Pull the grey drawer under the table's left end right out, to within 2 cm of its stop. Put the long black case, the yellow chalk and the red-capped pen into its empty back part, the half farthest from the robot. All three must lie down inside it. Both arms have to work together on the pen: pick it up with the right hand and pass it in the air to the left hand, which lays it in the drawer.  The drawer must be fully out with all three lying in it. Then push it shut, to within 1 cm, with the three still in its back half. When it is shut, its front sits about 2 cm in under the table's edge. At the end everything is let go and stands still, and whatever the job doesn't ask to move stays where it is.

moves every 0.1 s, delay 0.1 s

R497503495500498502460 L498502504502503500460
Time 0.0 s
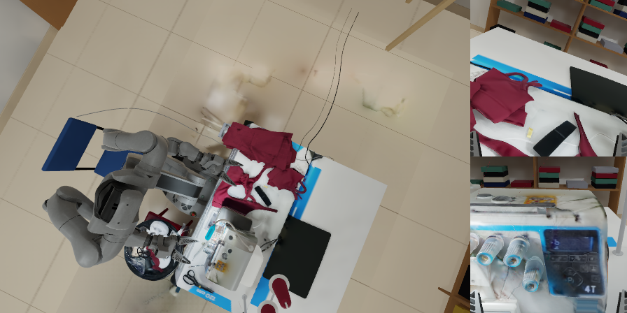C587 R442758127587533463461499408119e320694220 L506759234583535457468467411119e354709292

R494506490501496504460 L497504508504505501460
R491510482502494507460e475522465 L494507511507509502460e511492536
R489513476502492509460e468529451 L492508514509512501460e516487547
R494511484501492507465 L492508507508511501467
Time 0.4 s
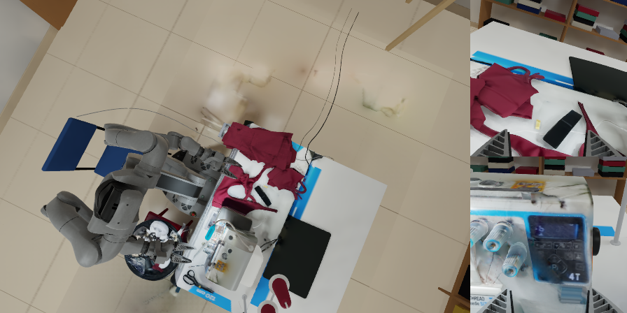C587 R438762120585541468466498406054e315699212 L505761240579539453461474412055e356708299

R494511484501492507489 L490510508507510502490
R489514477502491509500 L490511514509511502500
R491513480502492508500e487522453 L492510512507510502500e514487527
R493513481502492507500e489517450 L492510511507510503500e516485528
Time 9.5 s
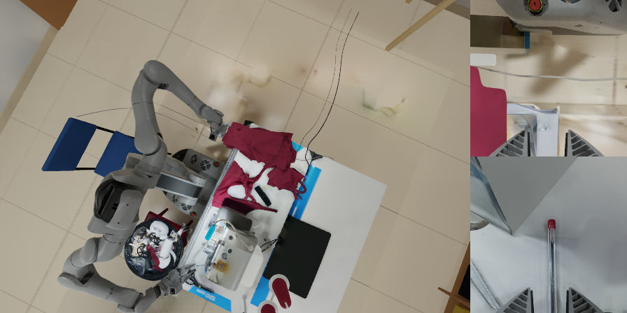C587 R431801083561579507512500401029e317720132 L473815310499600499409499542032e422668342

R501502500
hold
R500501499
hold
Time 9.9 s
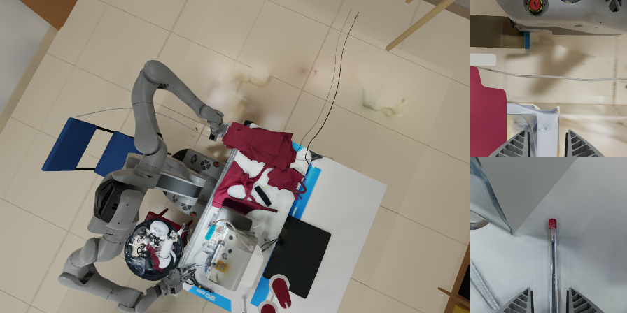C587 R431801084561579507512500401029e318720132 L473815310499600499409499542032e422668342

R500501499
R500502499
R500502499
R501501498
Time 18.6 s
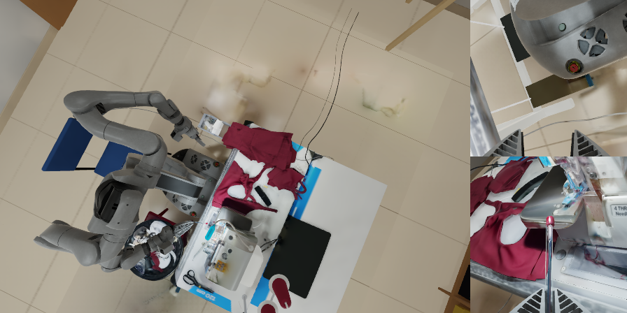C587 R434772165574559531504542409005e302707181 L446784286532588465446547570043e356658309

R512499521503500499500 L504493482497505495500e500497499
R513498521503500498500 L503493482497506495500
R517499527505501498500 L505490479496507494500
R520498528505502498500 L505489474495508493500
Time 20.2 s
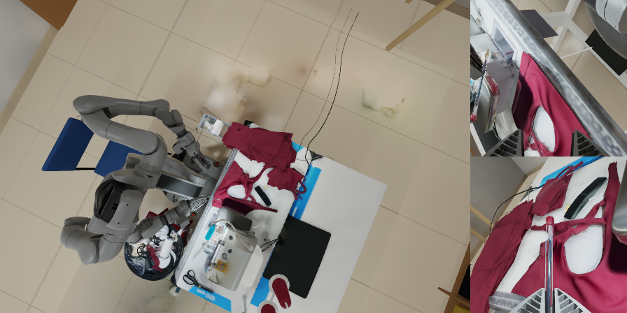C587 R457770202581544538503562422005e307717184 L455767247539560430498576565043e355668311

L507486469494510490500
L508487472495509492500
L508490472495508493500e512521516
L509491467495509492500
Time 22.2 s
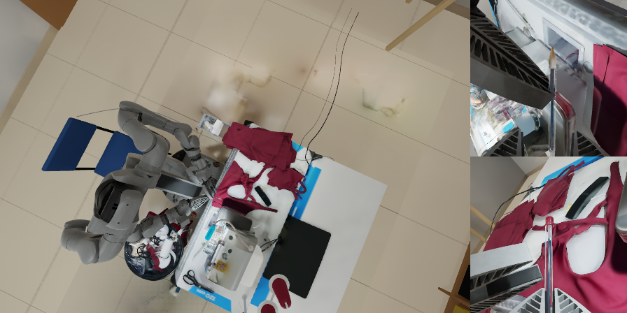C587 R457771202581544538503562422005e307718181 L466766205532539414531582548043e373707323

L501505497e507504503
L501504499e506502504
L501502501
hold
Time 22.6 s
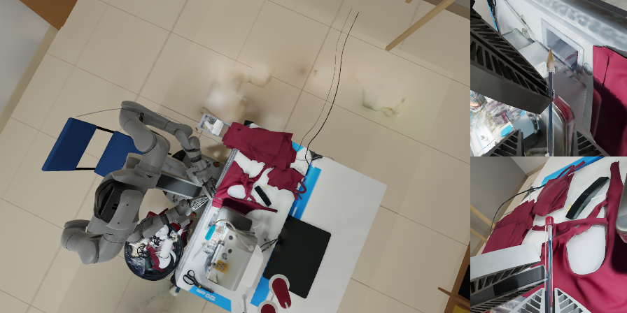C587 R457771202581544538503562422005e307718181 L466767203531540414531582549043e375708323

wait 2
L502502498
L502503496
L503503495
L502502498
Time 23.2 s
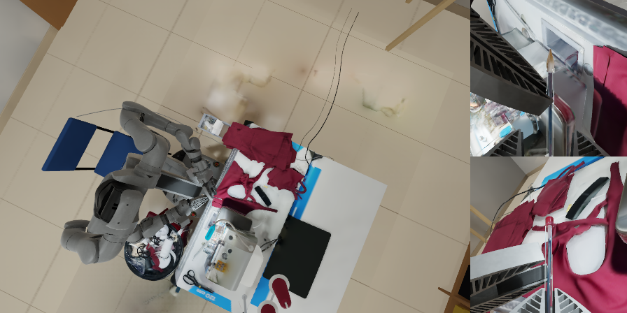C587 R458770202581544538503562422005e307718181 L467767202531540414531582549043e375709323

L502503498
L502504497
L503504496
L502503497
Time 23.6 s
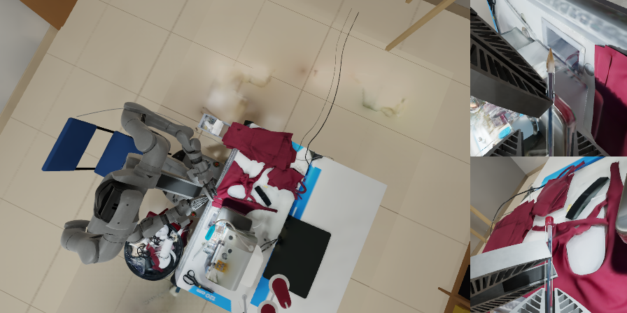C587 R458770202581544538503562422005e307718181 L467768201532539414531582549043e376711323

L501502499501501500463
L501502501501501500463
L499500500500500500482
L499500499
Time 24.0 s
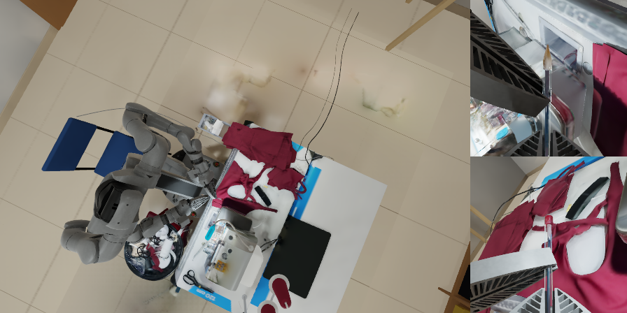C587 R458771202581544538503562422005e307718181 L468769201531540414531581549005e377712323

hold
hold
L499500500500501500507
hold
hold
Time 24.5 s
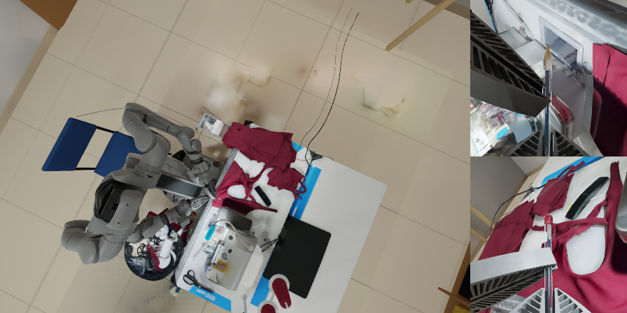C587 R458771202581544538503562422005e307718181 L468769201531540414531581549005e377712323

hold
hold
R500499500500500500530
R500500500500500500530
R500500500500500500517
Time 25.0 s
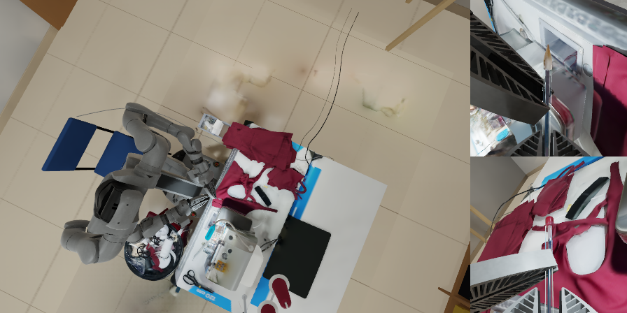C587 R458770202581544538503562422024e307718181 L468769201531540414531581549006e377712323

hold
hold
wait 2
R493496497
R487493494
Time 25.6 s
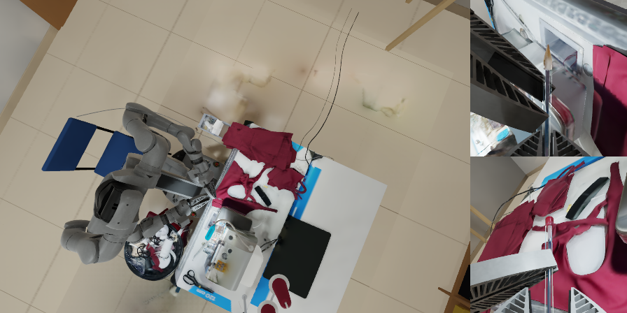C587 R457770202582544538503562421033e306716180 L468769201531540414531581549006e378712323

R478489491500500500500 L502502506502500500500
R473487486499501500500 L503504513504500500500
R472488488 L501505513505500500500
R476492483496502501500 L502508521507501500500
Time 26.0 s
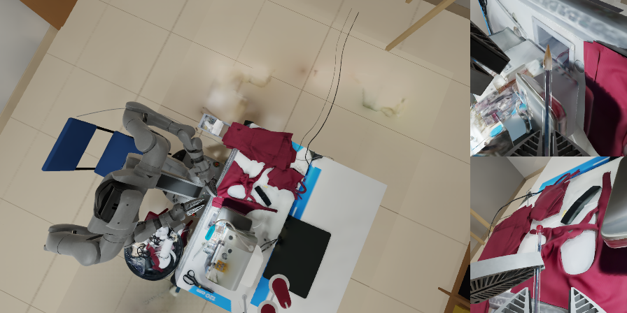C587 R450766196582544536503560420033e300704180 L469770204531543415531580552006e378711324

R480495475493504501500 L504510530510502500500
R481495472493505501500e491450502 L504512533511502500500
R487498484496503501500e495468498 L500508519506501500500
R489499484495503501500 L500508520507501500500e506485510
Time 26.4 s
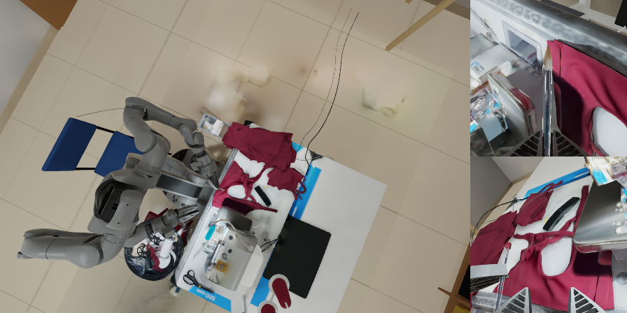C587 R443763186584547528498554416033e296686181 L472772215531552420533573560006e380706328

R489499474492505500500 L503511530510501500500e509481513
R487498469491506500500 L504512534511501500500
R489500480494504501500 L501509521507501501500
R489501480494504501500 L501509521507501501500
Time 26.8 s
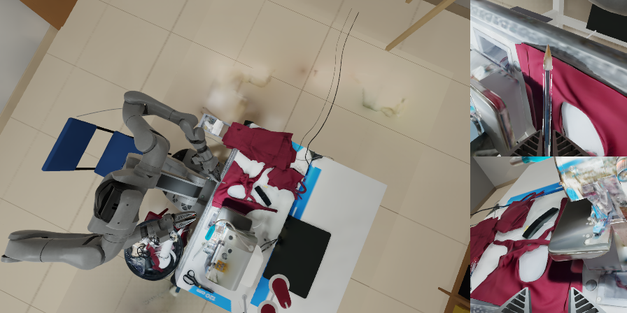C587 R439762177586549518493545411033e296675184 L474776226531561427534565568006e382700331

R488500473492505501500e503476505 L504511530510502500500
R486500468491505501500e504476507 L504513535511502500500
R490501480494503501500 L501509522507501501500
R492501484495503500500 L501509522507501501500
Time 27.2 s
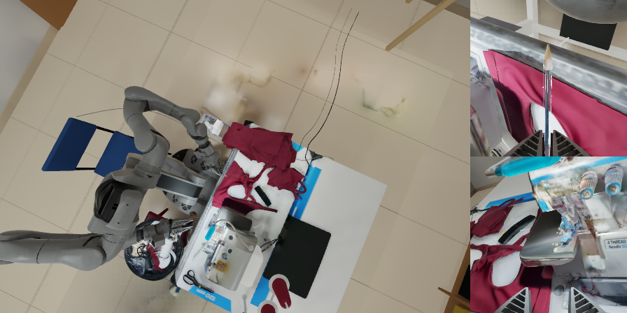C587 R435761166586550507487536408033e297667187 L477779237530569434535556575006e385696334

R491500480494504500500 L504511531510501500500
R490500478493504500500 L504513536512501500500
R493501486495503501500 L501509522507501500500e507484506
R494501491497502501500 L501509522507501500500e508483507
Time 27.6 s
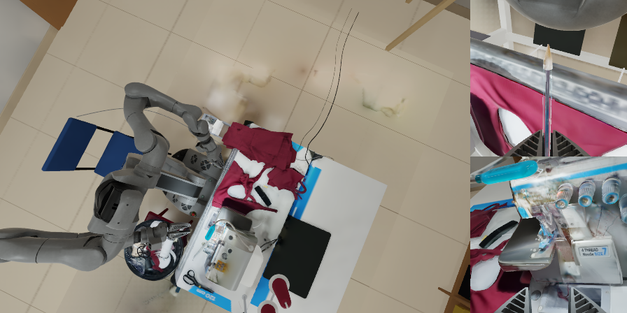C587 R432761159587550499483528406033e299664190 L479782248530576443536547581005e388692336

R496500493498501500500 L505511533510501500500
R496500492497501500500 L507513538512501500500
R497501495e504499509 L503510525508501500500
R497501498e503499509 L503509525508501500500
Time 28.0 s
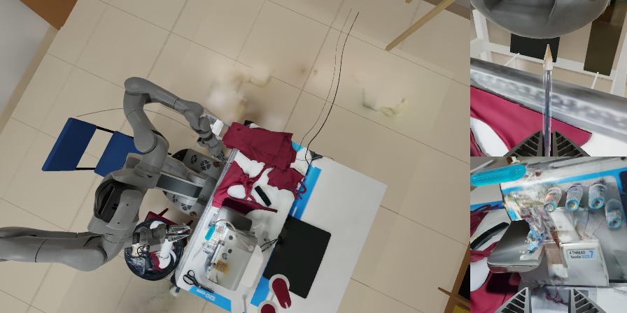C587 R431760155587550495481525405033e300662191 L481785258529582451537537585005e391686338

R498502500 L505511533510501500500e511483505
R499502502 L506513539512501500500e513480506
R499502502 L503509526508501500500
R499502502 L504509526508501499500
